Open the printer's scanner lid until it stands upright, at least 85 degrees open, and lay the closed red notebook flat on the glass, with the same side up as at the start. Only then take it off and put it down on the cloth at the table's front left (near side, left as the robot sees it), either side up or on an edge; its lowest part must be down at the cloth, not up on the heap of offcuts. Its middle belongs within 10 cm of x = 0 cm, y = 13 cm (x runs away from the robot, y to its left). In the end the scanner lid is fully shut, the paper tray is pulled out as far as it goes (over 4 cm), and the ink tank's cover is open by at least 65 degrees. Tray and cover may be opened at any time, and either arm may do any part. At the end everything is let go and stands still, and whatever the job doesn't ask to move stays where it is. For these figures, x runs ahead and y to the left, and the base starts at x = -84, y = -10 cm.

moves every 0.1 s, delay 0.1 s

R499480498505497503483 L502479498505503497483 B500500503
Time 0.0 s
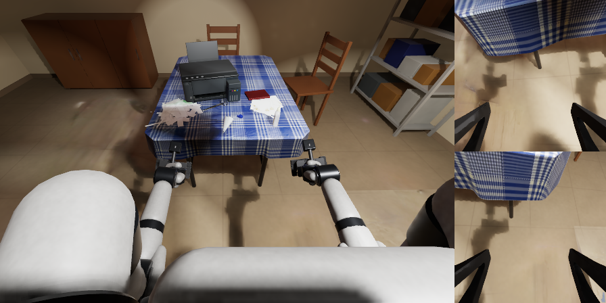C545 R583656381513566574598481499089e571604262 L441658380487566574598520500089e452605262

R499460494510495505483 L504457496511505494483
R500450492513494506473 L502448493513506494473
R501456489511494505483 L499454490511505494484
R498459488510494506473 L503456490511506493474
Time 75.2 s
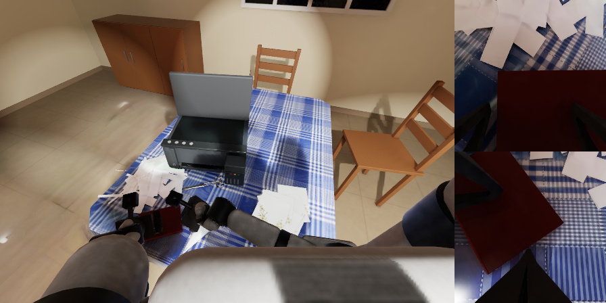C545 R460662326440577522531497595000e557601270 L430659321495580560597489522088e456604215

R502463501 L499462499
R502456501 L500457499
R501472501 L501472501
R501491501 L500489503
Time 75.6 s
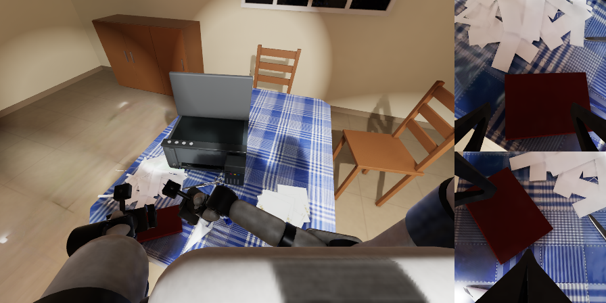C545 R460647326439576523532497595000e560599272 L430646320496580560597489521088e456604215

R503504498
R502504497
R502503498
R502503498
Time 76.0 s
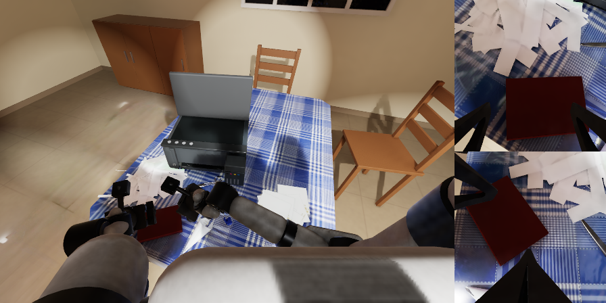C545 R460645327439576523531496595000e560599273 L429644320496579561597489521088e456604215

R501501498
hold
hold
hold
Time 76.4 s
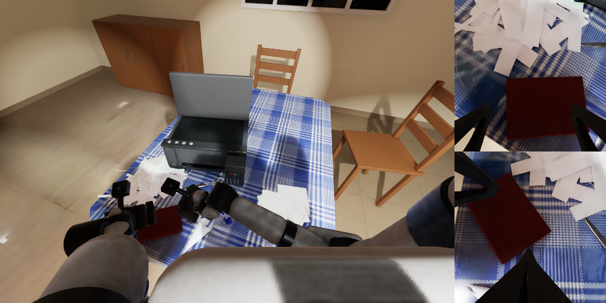C545 R460646326440576522531497595000e560599273 L429644320495579561597489522088e456604215

hold
R511493508499502500500 L504499505501503503494
R522486515500504501500 L508499509502507506494
R529479523502505502500 L508498511502510509500
R520483518502504501500 L503498506501507507500
R520486515501504501500 L505499505501507506493
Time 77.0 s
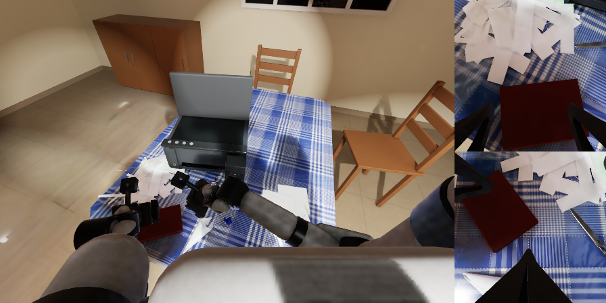C545 R468643330440576524535498594000e565598273 L433644324496578563599494514082e452603215

R523483518500505502500 L506499507502508508493
R529479523501506502500 L509500509502510509500
R520486514501503501500 L506499505501507506500
R519485514501503501500 L505499505501507506492
